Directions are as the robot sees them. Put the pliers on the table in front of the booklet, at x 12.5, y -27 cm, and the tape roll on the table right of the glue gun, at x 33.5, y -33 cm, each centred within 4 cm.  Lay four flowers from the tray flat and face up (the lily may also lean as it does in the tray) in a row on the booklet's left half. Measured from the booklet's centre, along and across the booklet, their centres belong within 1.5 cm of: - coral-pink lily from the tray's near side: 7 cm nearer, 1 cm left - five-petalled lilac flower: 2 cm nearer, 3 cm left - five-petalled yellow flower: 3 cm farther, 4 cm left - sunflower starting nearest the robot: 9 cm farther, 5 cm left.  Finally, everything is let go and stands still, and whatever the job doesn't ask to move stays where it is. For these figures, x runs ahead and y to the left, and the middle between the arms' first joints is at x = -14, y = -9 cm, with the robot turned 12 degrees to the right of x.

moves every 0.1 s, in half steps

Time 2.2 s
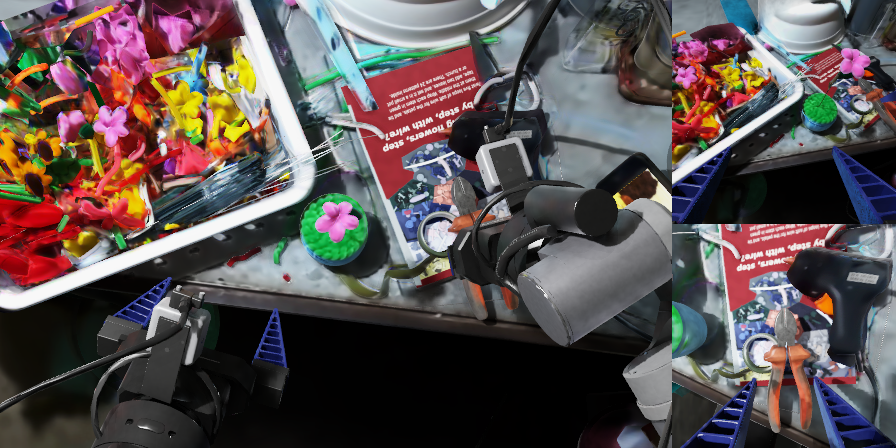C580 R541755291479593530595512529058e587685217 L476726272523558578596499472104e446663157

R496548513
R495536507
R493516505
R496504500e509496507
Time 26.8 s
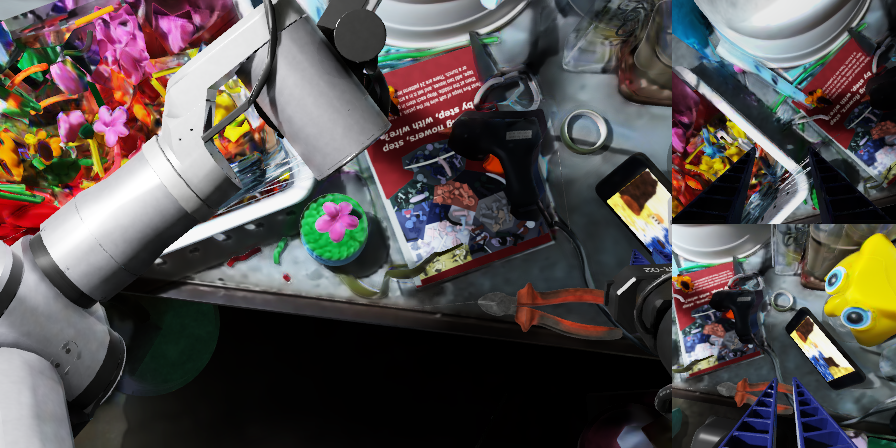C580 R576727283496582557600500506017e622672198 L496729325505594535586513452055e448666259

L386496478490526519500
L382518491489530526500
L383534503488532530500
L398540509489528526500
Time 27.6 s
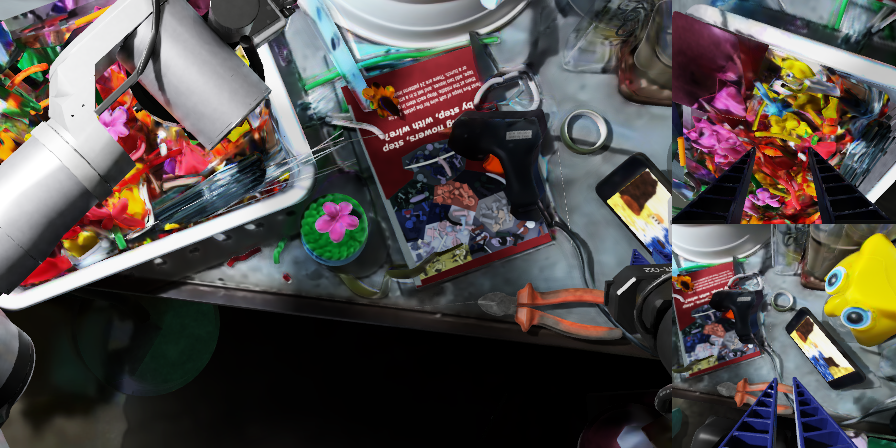C580 R576727283496582557600500506017e622672198 L464738325489596525562526426055e436660258

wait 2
L499520506
L497540508500502500500
L493550507
L491550507498502500500
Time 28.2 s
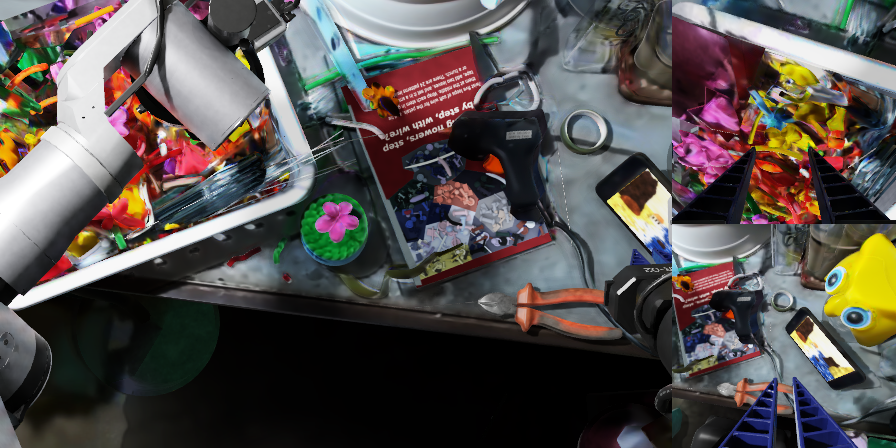C580 R576727283496582557600500506017e622672198 L463745327490596525561526425055e438662258

L493540507
L495528507
L499516504
L498508500
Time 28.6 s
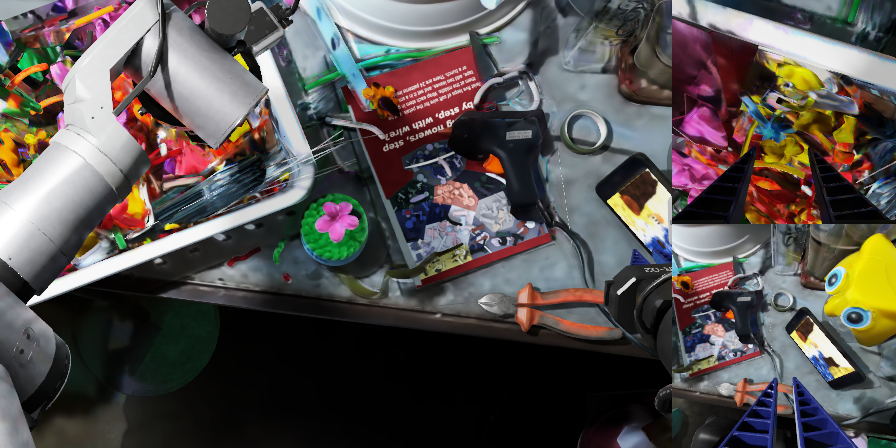C580 R576727283496582557600500506017e622672198 L462750328490596524560525425055e441663258

L498504502
L496504502
L496504502
L496504502
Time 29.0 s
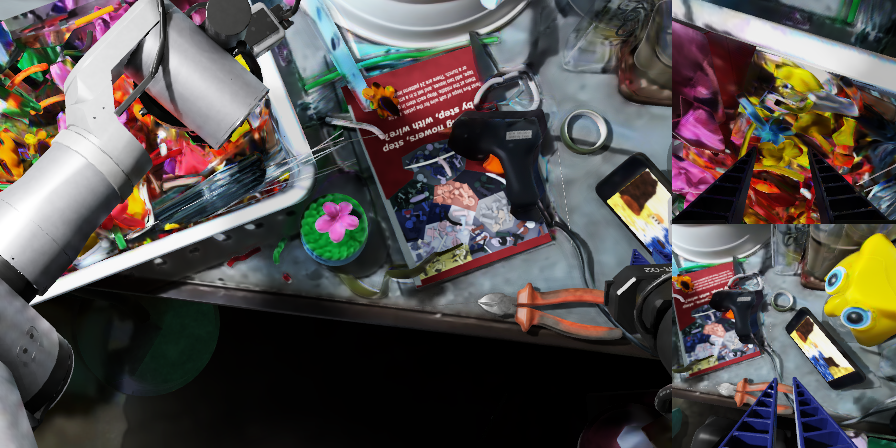C580 R576727283496582557600500506017e622672198 L463751328490597524560525424054e441663258

L496504502
L495504505
L495502505
L494502503
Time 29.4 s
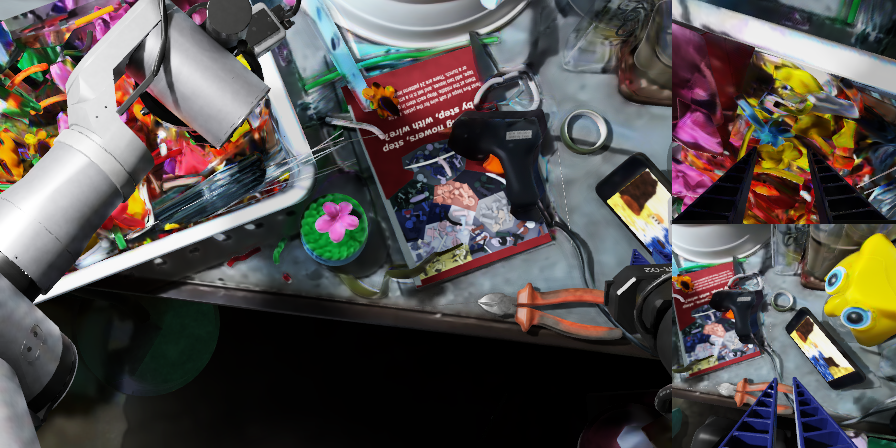C580 R576727283496582557600500506017e622672198 L463752328490597524560525424052e442663259

L494502503
L494500503
L494500503
L494500503
L494500503
L494500503
L494500503
L494500503
L494500503
L494500503
L494500503
L494500503502500502495
L494500503502500502495
L494500501500500500495
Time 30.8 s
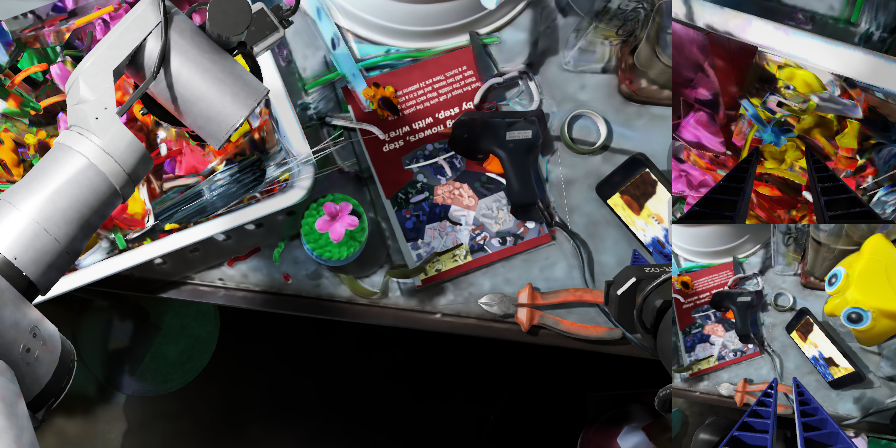C580 R576727283496582557600500506017e622672198 L462752328490596525560526424048e442663259

L498502500500500500495
L500502500500498500495
L500500500500500500495
L502500500500500500495
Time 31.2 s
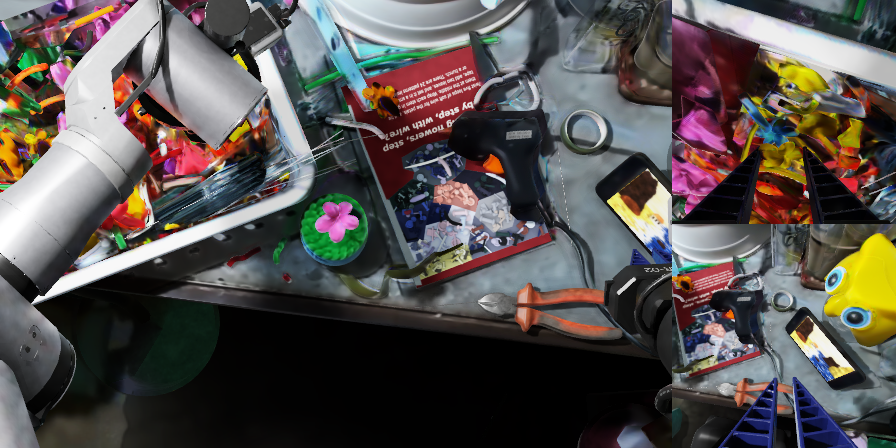C580 R576727283496582557600500506017e622672198 L462752328489596525560526425044e442663259

L502500500500500500495
L502500500500500500495
L508496501500500500508
L517492504
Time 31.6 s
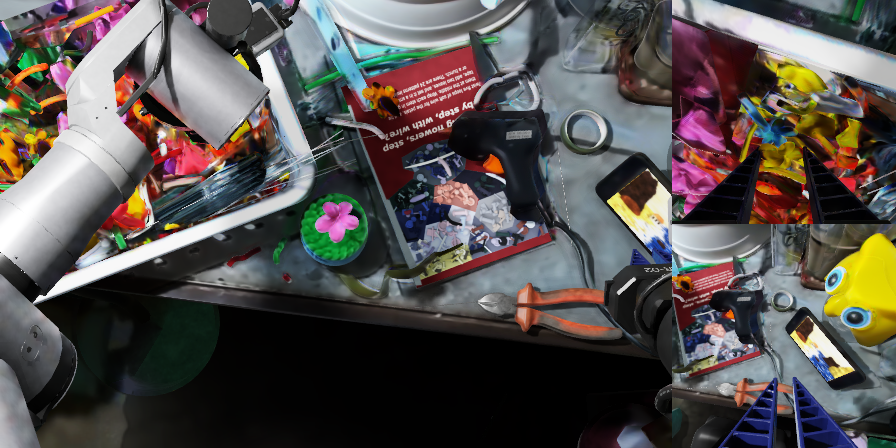C580 R576727283496582557600500506017e622672198 L463751328489596525561526425044e442663259

L521480505
L519472504
L518448500
L518426498
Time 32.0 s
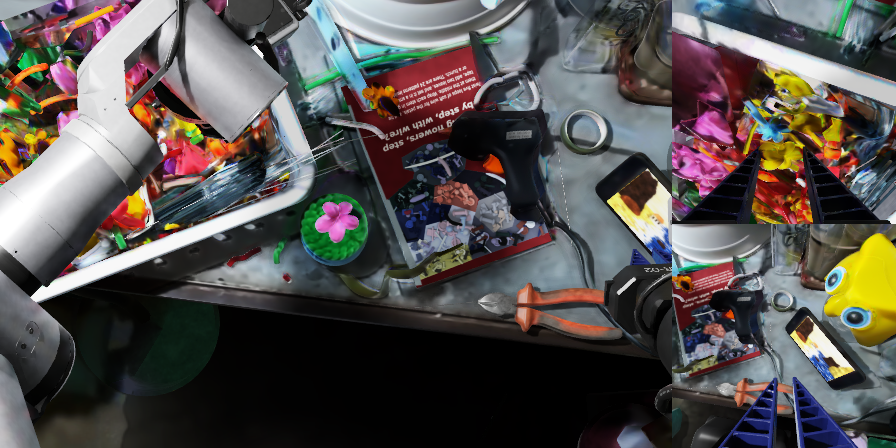C580 R576727283496582557600500506017e622672198 L466744328489596524561526425044e442662260

L512450502
L506484503
hold
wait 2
L525490489497506494500
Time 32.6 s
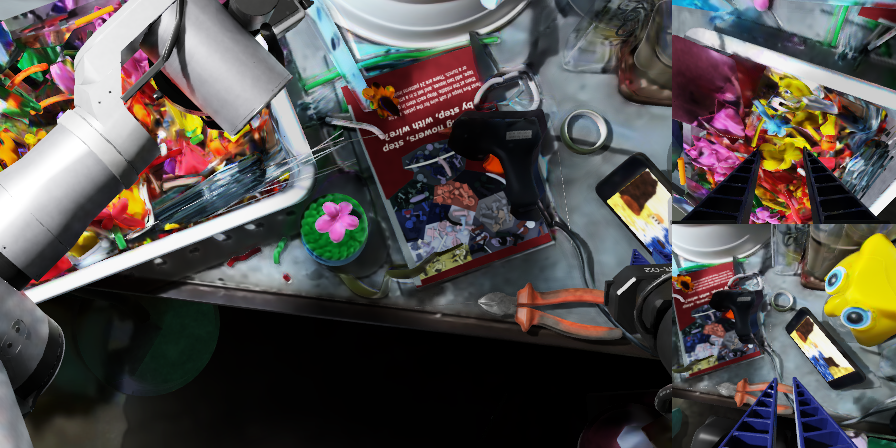C580 R576727283496582557600500506017e622672198 L469739328490596524560525424044e440660260

L551480475497512488500
L584468465498518482500
L605462455495524478500
L622468462495524478500
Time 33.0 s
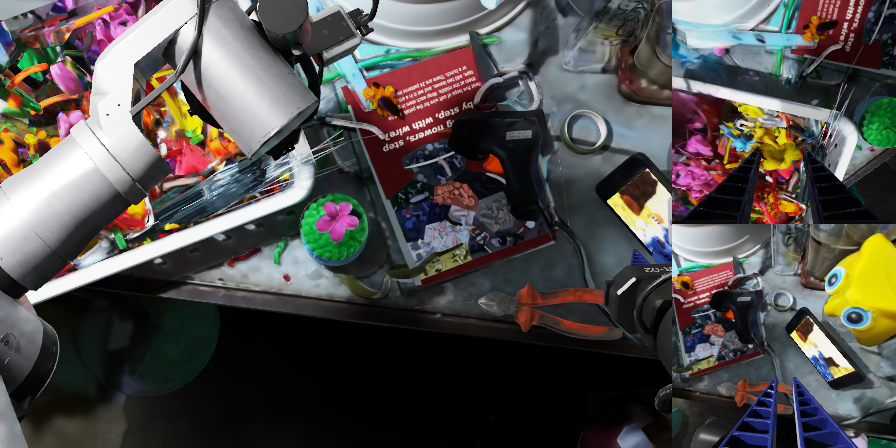C580 R576727283496582557600500506017e622672198 L487733320506598521552515416044e441661260

L626478474496520480500
L630492490496516484500
L627506502497512490500
L620530509497510492500
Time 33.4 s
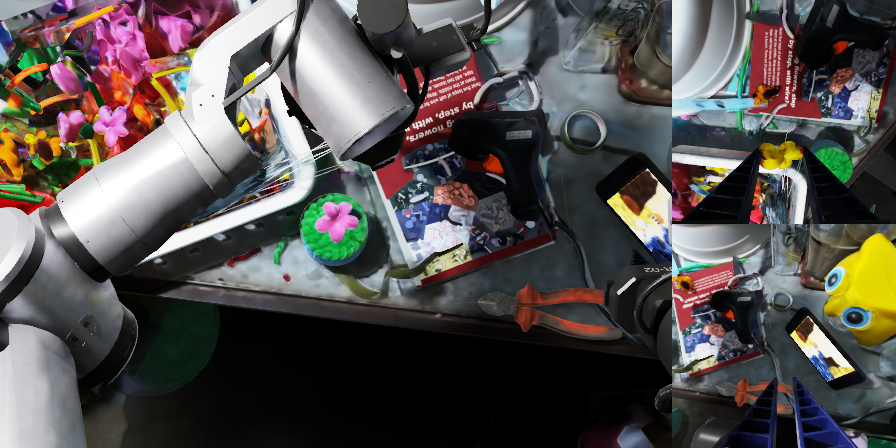C580 R576727283496582557600500506017e622672198 L514733318519597517543507410044e454663263

L608550511497510492500
L553588505498504496500
L508616503
L483608496
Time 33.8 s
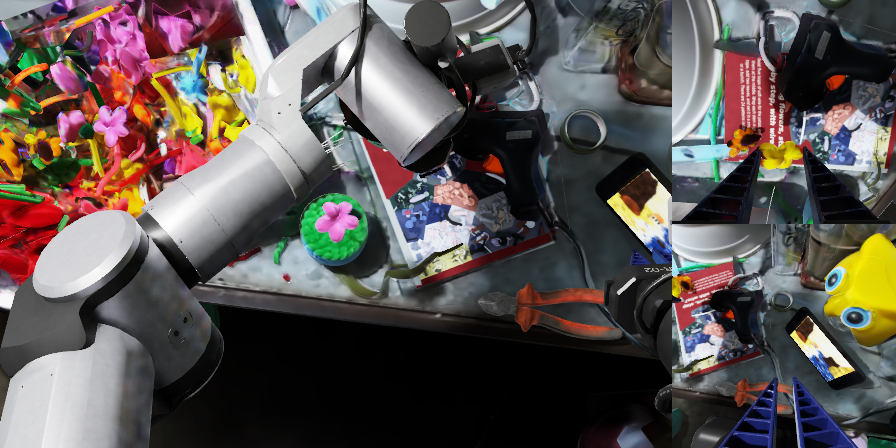C580 R576727283496582557600500506017e622672198 L525751319522596515540505408044e468666263

L485582492
L488556498
L489540495
L496518499
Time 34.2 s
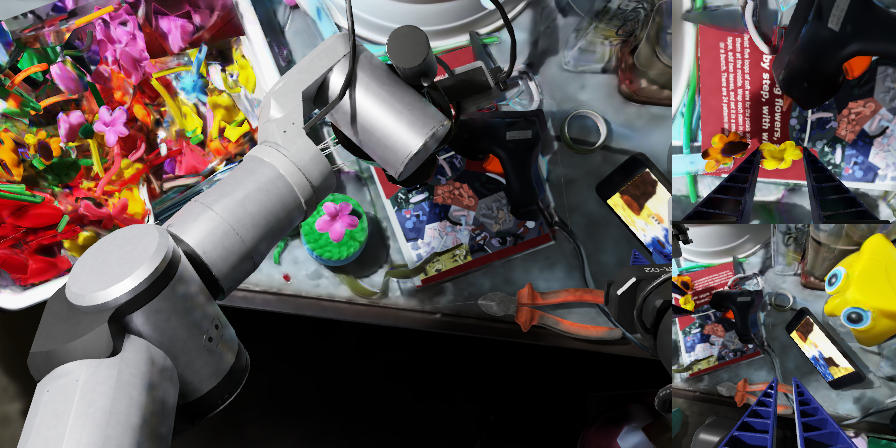C580 R576727283496582557600500506017e622672198 L522762318522596515540505409044e472668261

L498506500
hold
hold
hold
hold
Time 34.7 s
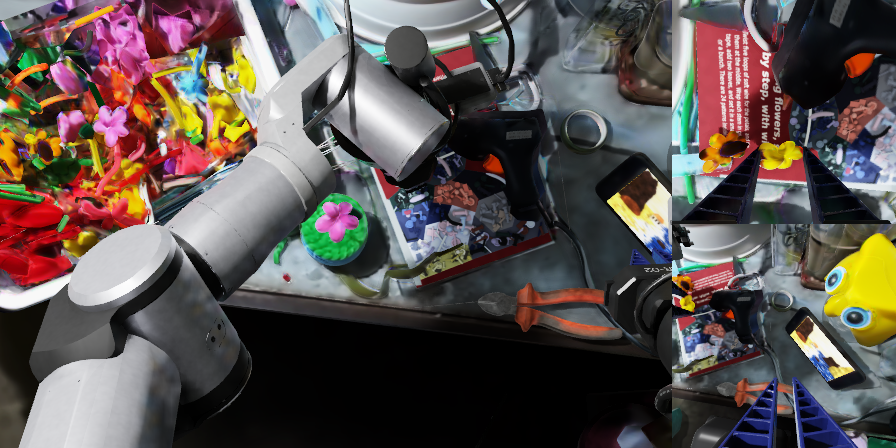C580 R576727283496582557600500506017e622672198 L522762318522596515541505409044e473668261

L502498500500502500514
L502498500500500500510
hold
hold
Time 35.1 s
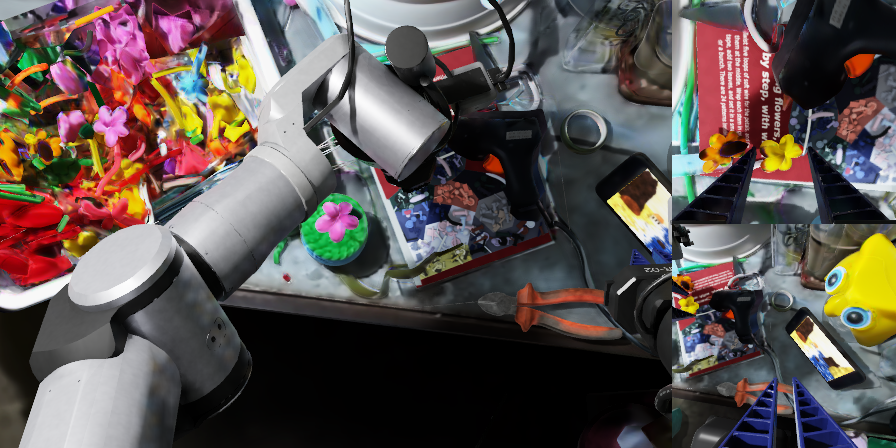C580 R576727283496582557600500506017e622672198 L522762318522596515541505409054e472667261

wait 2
L502472500
L502444502
L511410505
L521388505
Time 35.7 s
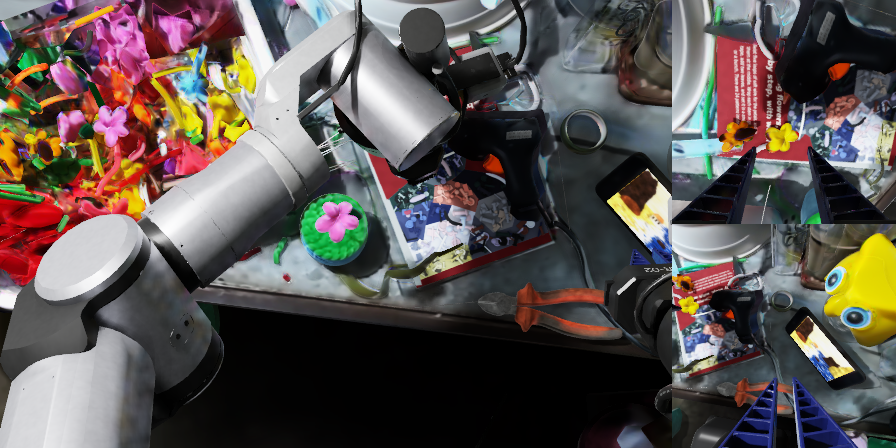C580 R576727283496582557600500506017e622672198 L523749318521597514541505409054e466666263

L495388507502492498500
L458400503502482498500
L415436499502466498500
L397462495501456496500
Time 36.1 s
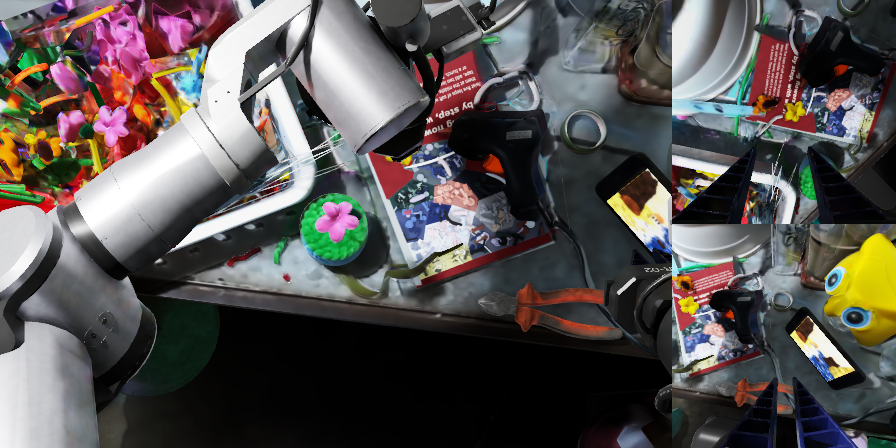C580 R576727283496582557600500506017e622672198 L512731318519596519558505419054e453663263

L380480491500454496500
L382478493500454496500
L382482491500450498500
L382486491501446496500
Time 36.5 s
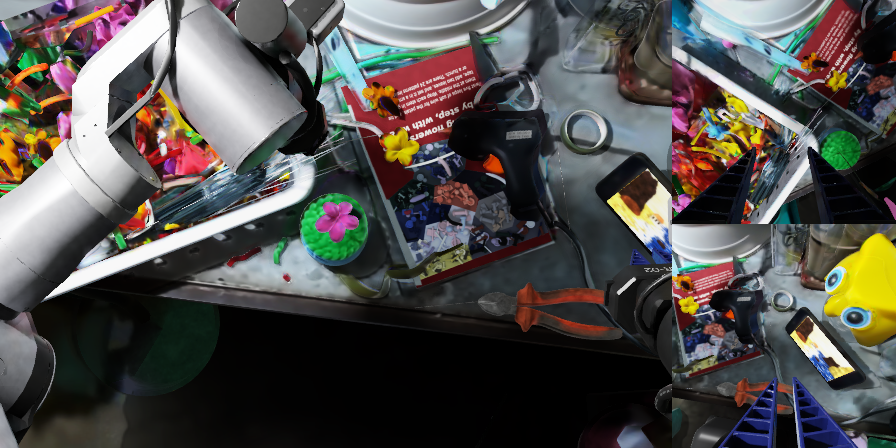C580 R576727283496582557600500506017e622672198 L487727317513596525584503446054e436663255

L379490487501444496500
L377492487502444498500
L377492487502444498500
L377492487502442498500
